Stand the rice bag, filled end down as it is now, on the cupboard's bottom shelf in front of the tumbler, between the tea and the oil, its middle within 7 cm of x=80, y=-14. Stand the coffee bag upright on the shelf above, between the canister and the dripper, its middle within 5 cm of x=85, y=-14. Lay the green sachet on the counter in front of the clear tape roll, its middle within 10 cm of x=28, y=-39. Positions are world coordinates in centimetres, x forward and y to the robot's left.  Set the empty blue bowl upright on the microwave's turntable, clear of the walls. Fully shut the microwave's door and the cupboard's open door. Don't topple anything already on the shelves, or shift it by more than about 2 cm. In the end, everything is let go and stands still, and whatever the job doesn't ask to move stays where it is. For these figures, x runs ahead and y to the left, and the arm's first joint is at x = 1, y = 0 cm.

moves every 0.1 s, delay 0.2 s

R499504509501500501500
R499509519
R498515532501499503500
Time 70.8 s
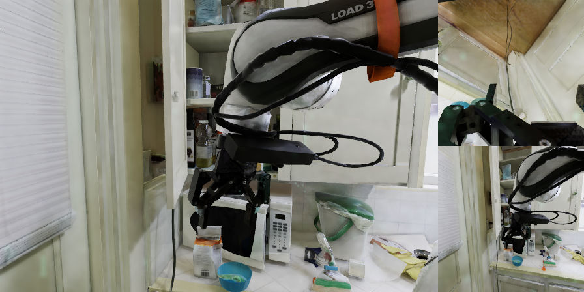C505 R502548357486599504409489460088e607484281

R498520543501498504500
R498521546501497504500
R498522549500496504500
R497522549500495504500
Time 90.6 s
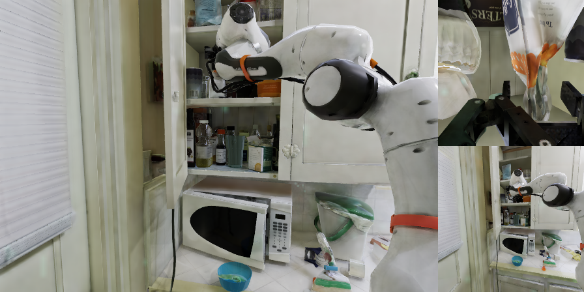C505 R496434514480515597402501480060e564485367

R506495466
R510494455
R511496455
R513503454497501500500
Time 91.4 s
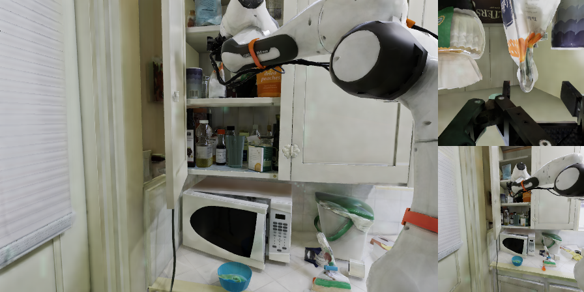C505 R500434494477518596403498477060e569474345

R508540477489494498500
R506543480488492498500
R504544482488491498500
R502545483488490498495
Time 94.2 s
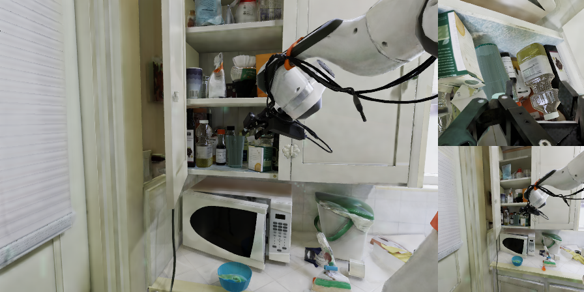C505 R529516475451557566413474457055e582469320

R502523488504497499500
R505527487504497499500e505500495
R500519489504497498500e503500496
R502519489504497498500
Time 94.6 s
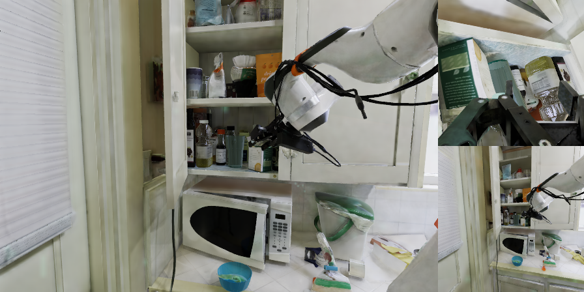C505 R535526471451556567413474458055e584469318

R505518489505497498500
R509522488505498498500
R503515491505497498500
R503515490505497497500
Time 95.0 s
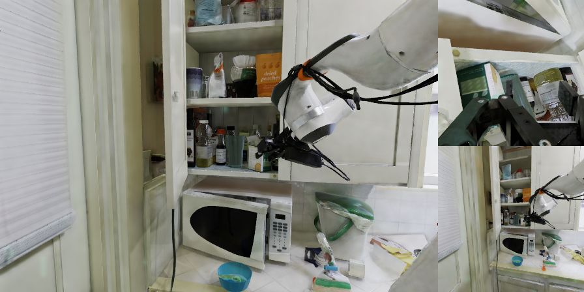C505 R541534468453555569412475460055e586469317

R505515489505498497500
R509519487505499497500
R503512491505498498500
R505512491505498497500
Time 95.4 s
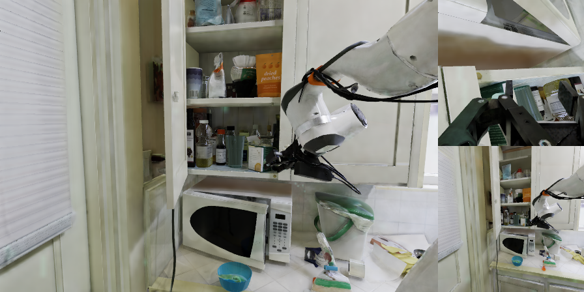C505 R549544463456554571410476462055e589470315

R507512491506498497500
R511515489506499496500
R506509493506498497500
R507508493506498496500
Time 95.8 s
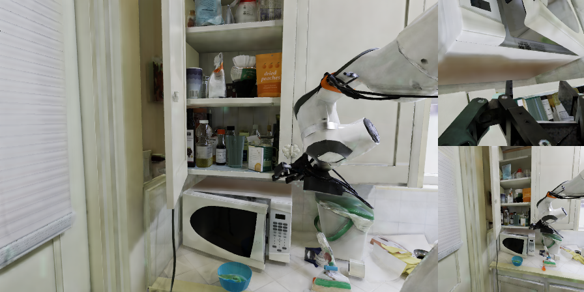C505 R555552459458554573409478465055e591470314

R510509493506498496500
R516512491506499496500
R512506495506499496500
R513506495506499496500
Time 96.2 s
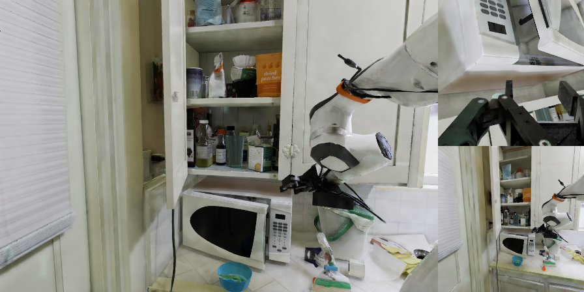C505 R561560453462554575408480467055e593471312

R513507495506499497500
R516510493506499496500
R510505498506498497500
R512505498506498496500
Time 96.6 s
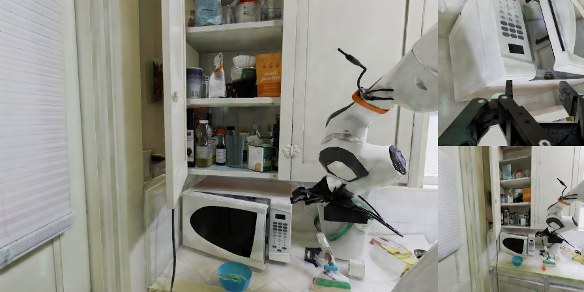C505 R570569447467555577406483472055e592471310

R514506497506498496500
R518510494506499495500
R512505498506498496500
R514506498506499496500
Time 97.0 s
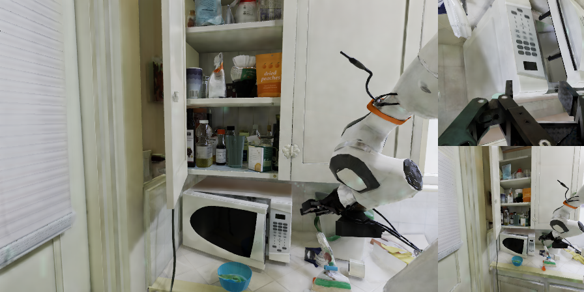C505 R577576442471556578404486474055e591471308

R516507498505499495500
R521511496505500495500
R515506501505499495500
R517508501504499495500
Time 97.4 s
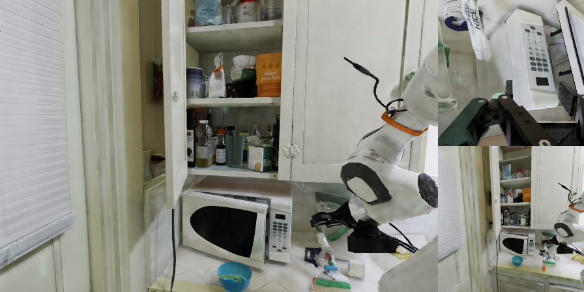C505 R583583436475557578403489477055e590471307

R520511501504499494500
R524516499503499494500
R519512503503499495500
R518513505503499494500
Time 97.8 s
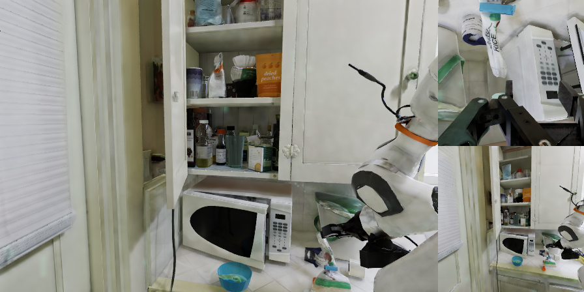C505 R589588431479558579402492480055e589471307

R516512509502498494500
R515512510502498494500
R515512512502498495500e487495530
R513509513502498495500e487496529
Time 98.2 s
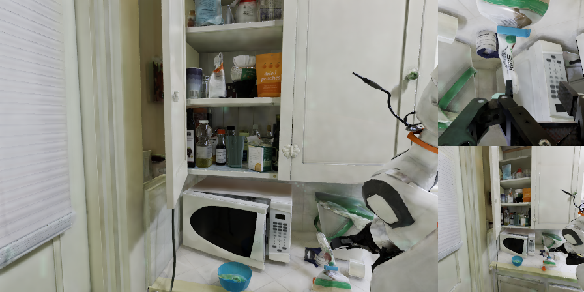C505 R594594427482560578402494482055e588470309

R509506515502498496500
R505504517502497496500
R502503519503496496500
R502503520503496496500
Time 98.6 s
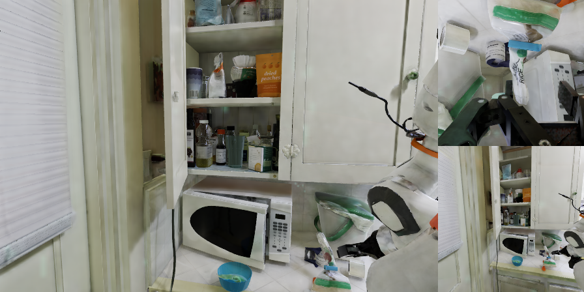C505 R598599425485561578401496484055e586470313

R503504520503496496500
R503504521502497496500
R503503521502497497500
R502500522503497497500e492499525
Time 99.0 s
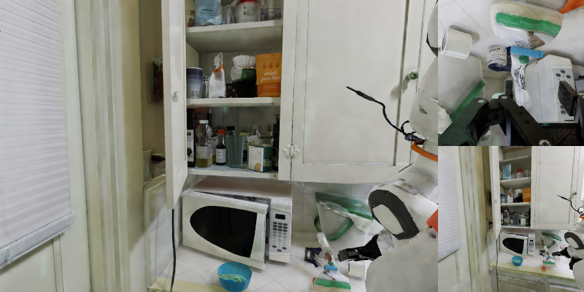C505 R598602424485562577401497484055e585469315

R502497523503496497500e492499522
R502495523503496497500
R501494523503496497500
R500493523503496498500
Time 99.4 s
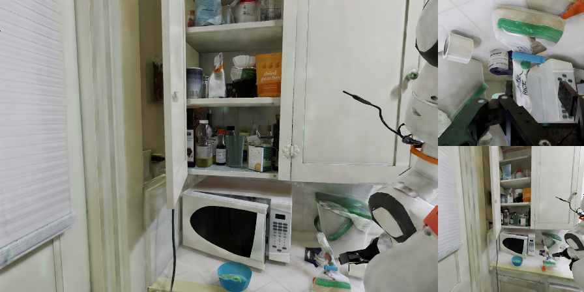C505 R599603424486562577401498484055e584469318

R500493523503496498500
R500495520502497498500
R501499514501497498500
R501501507
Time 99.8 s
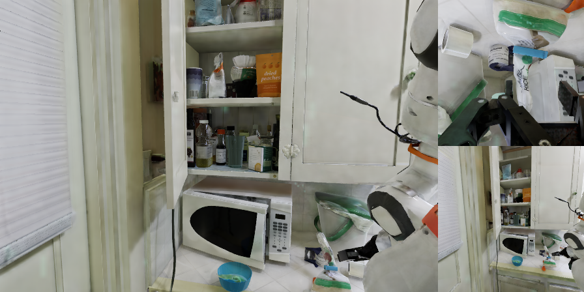C505 R599601428485560578402499482055e584469319

R501502502
hold
R500499498
R499497498
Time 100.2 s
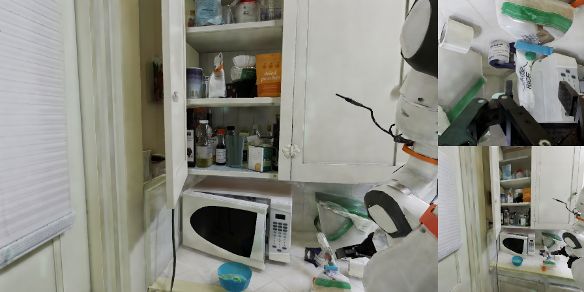C505 R599602431485561578402500481055e583469323

R499497498
R499497498
R499497498
R499497498
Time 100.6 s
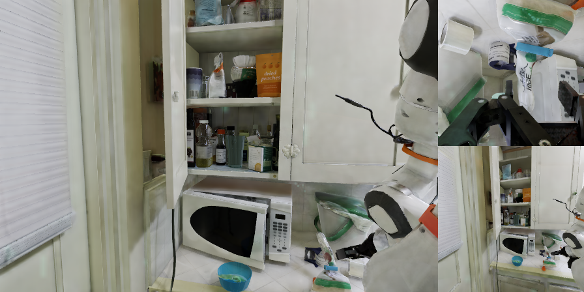C505 R599602431485561578402501480055e583469323

R499497498
R499497498
R499498498
R499499497
R499500498
hold
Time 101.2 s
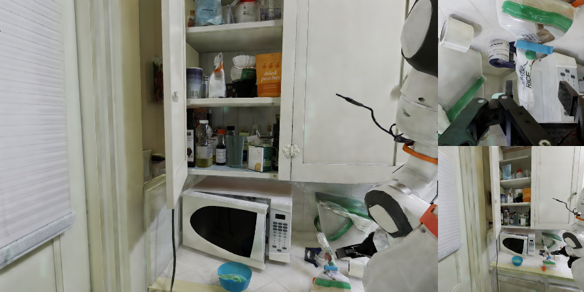C505 R599601430484560578402501480055e583469322

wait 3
R500505507
R499510513
R498518524
R497525534
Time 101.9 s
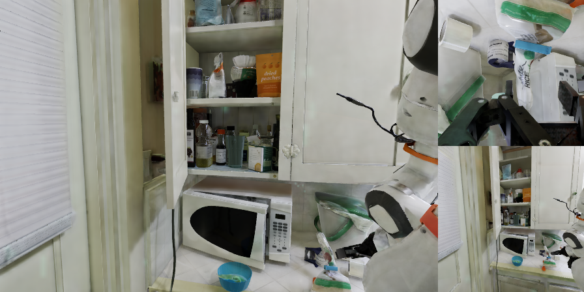C505 R598601431484560579402500480055e583469324

R496532541
R494537544
R494537541
R494535537
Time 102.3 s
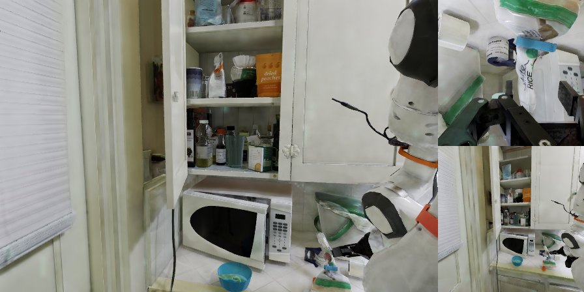C505 R597605439483559579402499480055e584471333

R495531531
R496526528
R497520521500501498460
R497514516500501498460
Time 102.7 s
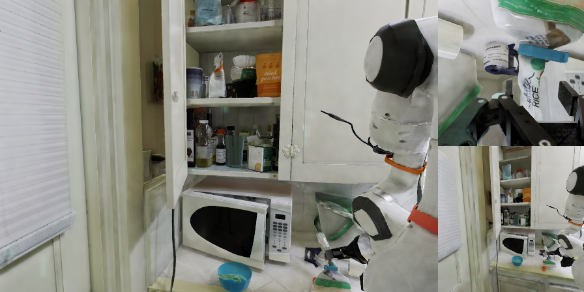C505 R596612445483560578402498480053e583473344

R498511512500501498460
R497508510500501498460
R497507509500501498469
R497507508500500498479
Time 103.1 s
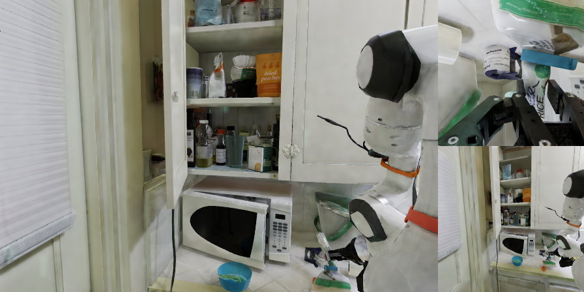C505 R597613447483560578402498481022e583474348

R497507507500500498482
R498507505499500499483
R498507502499500499484
R499506499499500500484
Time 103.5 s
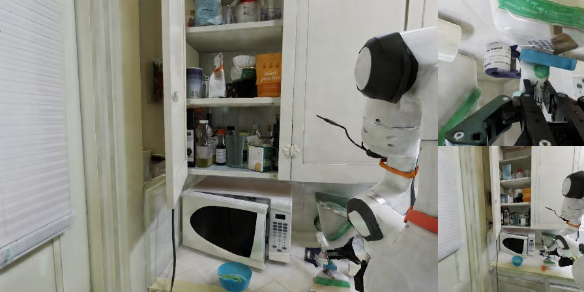C505 R596613449485559579402500481016e583474349

R499506497
R499506496
R499505496
R499505496
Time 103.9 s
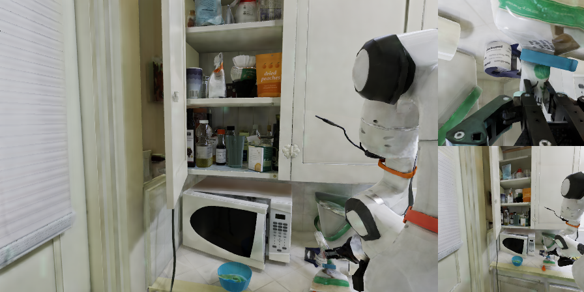C505 R596614450485559579402500481016e583475350

R499499496
R499493496
R499484496
R499475496
R500470496
R500466496
R500467497
R501471498
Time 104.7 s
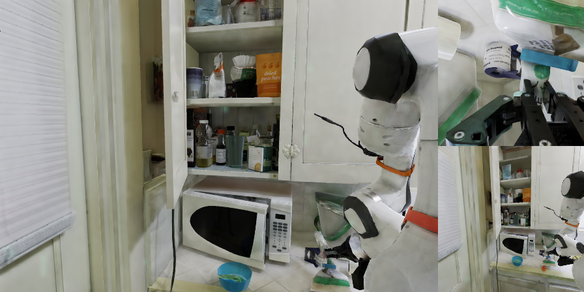C505 R596612449486561578402501481016e583474348

R500475497
R500479496
R500480496
R500481496
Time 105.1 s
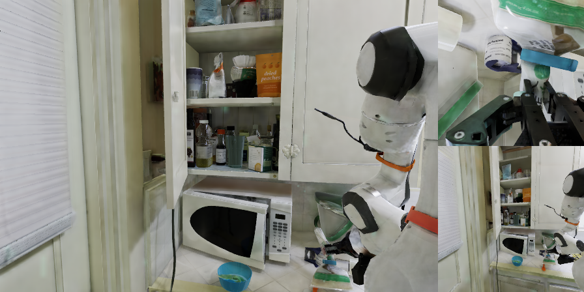C505 R596610449486561578402501481016e582473346

R500481497
R500483497
R500487498
R500492499
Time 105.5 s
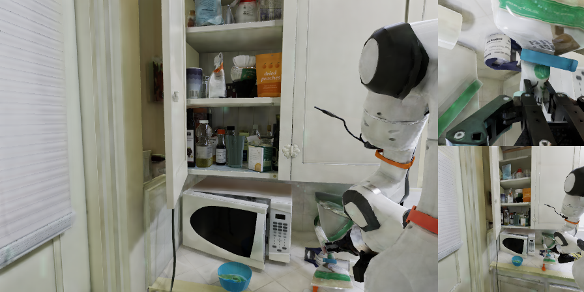C505 R596607449485561578402500481016e582472343

R501497500
hold
R502503501
R502503501
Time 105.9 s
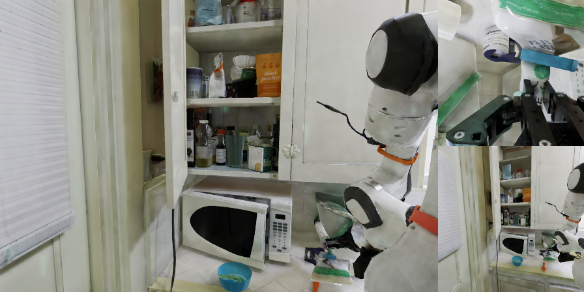C505 R595604448485560579402500481016e582472340

R502503502
R502503502
R502503502
R502503502
R501503502
R501502502
R500501503
R500500503
R500499503
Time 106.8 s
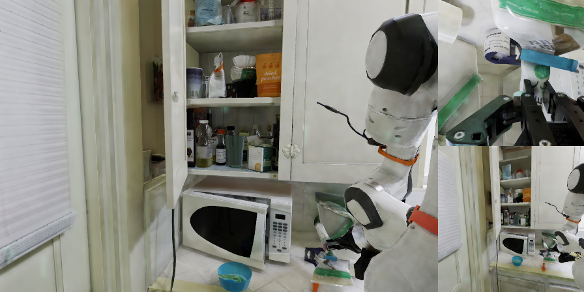C505 R596605448485561578402500481016e583472341

R500499503
R500499502
hold
hold
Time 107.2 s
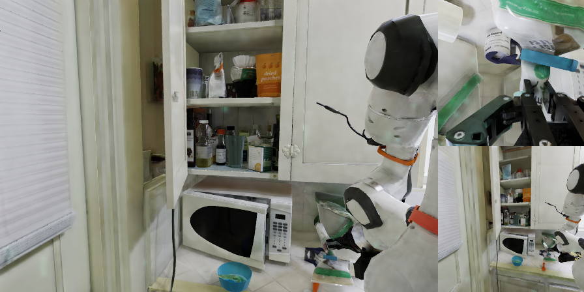C505 R596605449485560578402500481016e583472341

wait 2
R497490498
R495480496
R485462493501499501490
R474446490501499502490
R459435490500497504490
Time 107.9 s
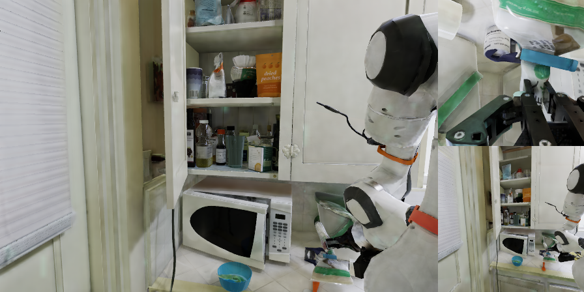C505 R595601449484560579402500480016e582471336

R448430488499496505490
R441432490497494506490
R439437492495494506490
R444446495493494506490
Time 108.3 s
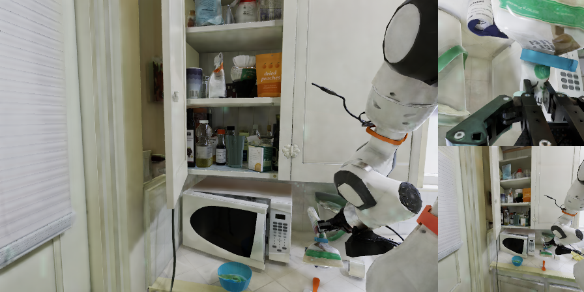C505 R581583450477560577403495475016e582469324

R450454499492494505490
R458461503492495505490
R464467505492497504490e506502484
R465467508491497504490e498501487
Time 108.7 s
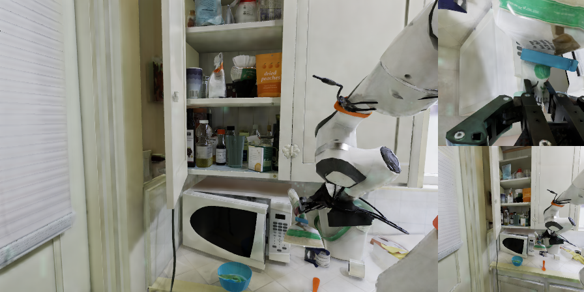C505 R566570451468565569406489466016e584469315

R462466511490497504490
R455460516489496504490
R451455520488496504490
R449452525489497502490
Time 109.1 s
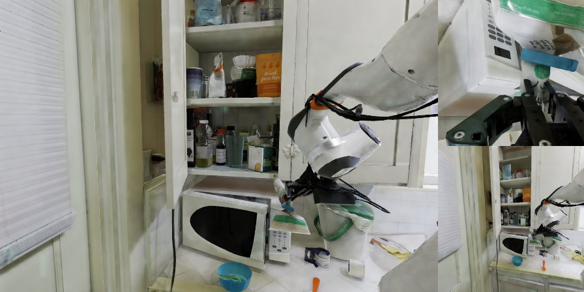C505 R553560455462571560409483462016e582470313

R447452529490498501490
R446454532492500500490
R444455534493502499490
R442457535497505498490
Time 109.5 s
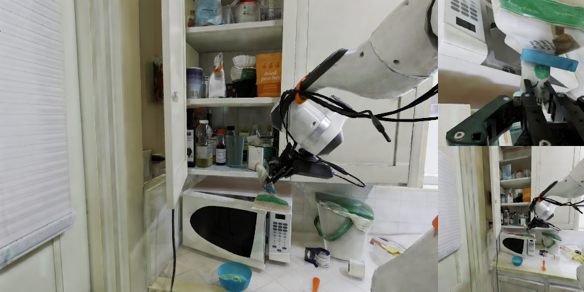C505 R540547460461576552410481461016e578469315

R440456535500508497490
R438457533505511497490
R438457533509514496490
R443461532512515497490
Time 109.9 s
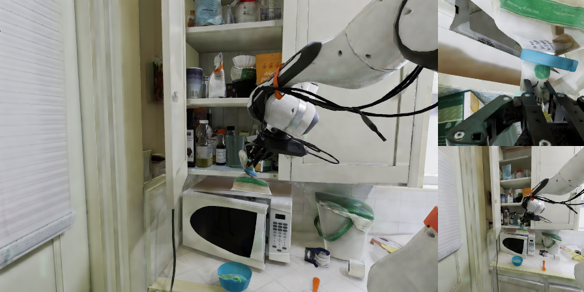C505 R521533469470578555406487468016e572470322

R448466530513514498490
R462474524511510500490
R468477525511510500490
R469477526512510500490
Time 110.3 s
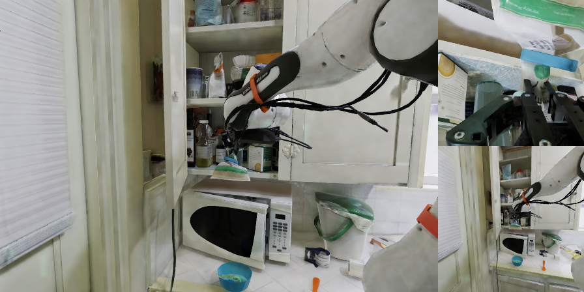C505 R509526475482573565403495478016e569470327

R467477531513510500490
R464479535513509501490
R470484541510507502490
R476489547507505503490
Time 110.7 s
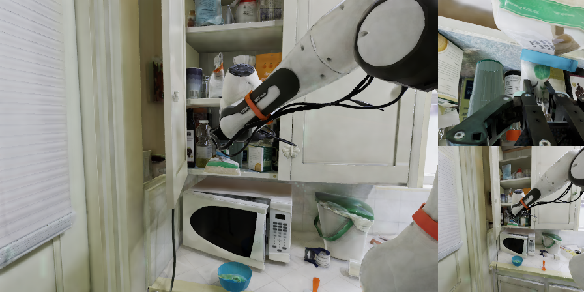C505 R501521483494564577401502490016e568472336

R482493550503503504490
R486497550501501504490
R485500548500499504490
R484501544500498503490
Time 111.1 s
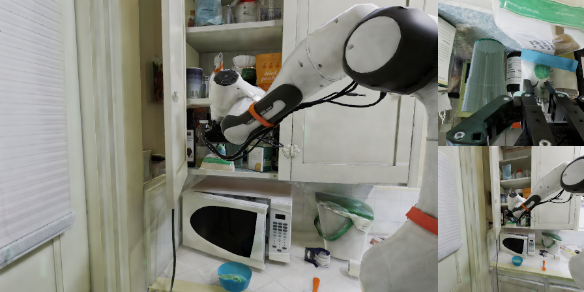C505 R501520495497560580400503495016e570475348

R482500531500498503490
R482500527
R482498522
R483497520
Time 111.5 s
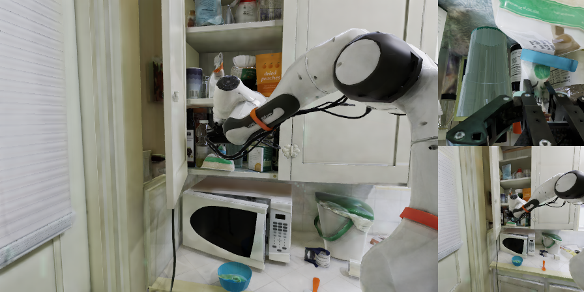C505 R502523507496561579400500495016e573480360

R483496515
R483498512
R483499509
R484500508501497499490
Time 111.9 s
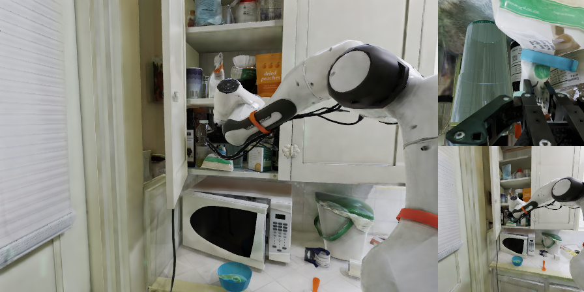C505 R501524511496561579400499496016e573482365

R484500505500497499490
R485502504
R485505504
R485507504500497498490
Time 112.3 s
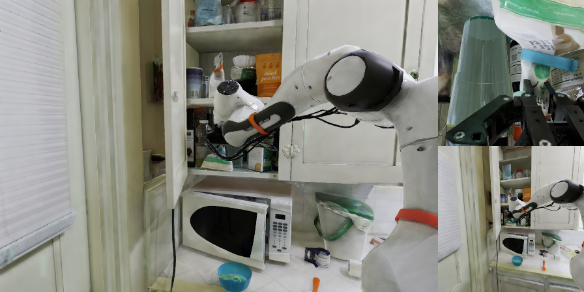C505 R501524514496560580400499496016e573484367

R485507502500497498490
R485507501
R485507500
R485507499
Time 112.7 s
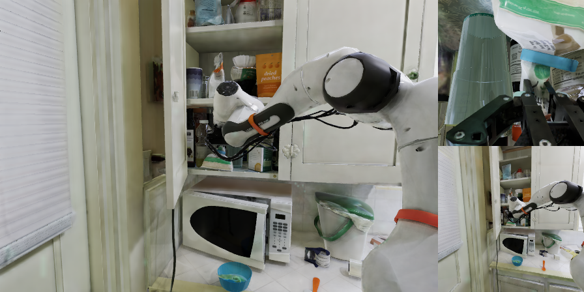C505 R501524515496560580400500495016e573485368

R485507499
R485507499
R486507499
R488507498
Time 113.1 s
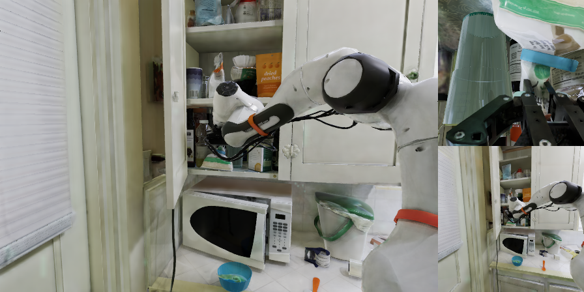C505 R500524515496559580400501494016e572485369

R492507498
R496505498
R498504498
R499504498
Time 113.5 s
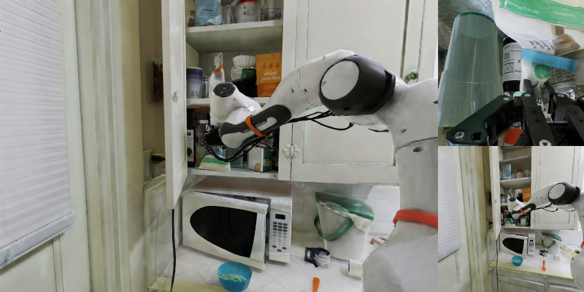C505 R498525515495560580400501493016e571486369

R499504498
R499504498
R499504498
R499504498
R499503498
R499503498
R499503498
R499503498
R499503498
R499503498499500501523
R499503498499500501523
R499503498499500501522
R502498499500501501513
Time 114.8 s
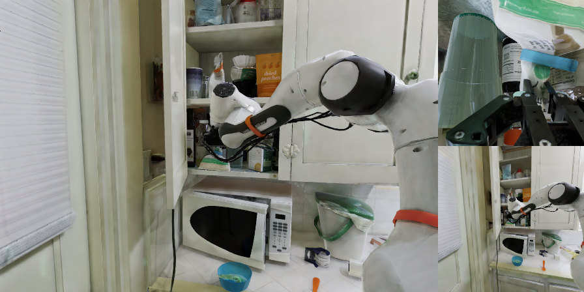C505 R497527515494561579400501493030e571486370

R505489499
R506485499
R506485499
R505488498
